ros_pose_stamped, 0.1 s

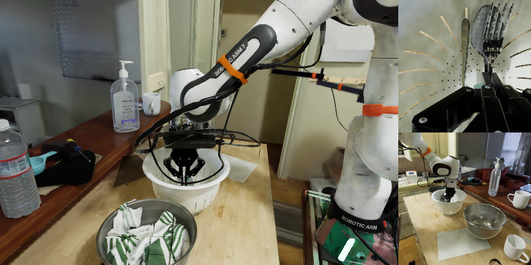R 476 101 89, -9 16 -98, 88 48 0, 7. Camera 221 636 511, 34 -86 -38, -92 -39 5
pose: {position: {x: 0.4764, y: 0.1005, z: 0.0890}, orientation: {x: -0.508, y: -0.856, z: -0.049, w: 0.080}}
gripper: {position: 0.0068}

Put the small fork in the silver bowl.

pose: {position: {x: 0.4784, y: 0.1007, z: 0.1278}, orientation: {x: -0.509, y: -0.856, z: -0.047, w: 0.075}}
gripper: {position: 0.0000}
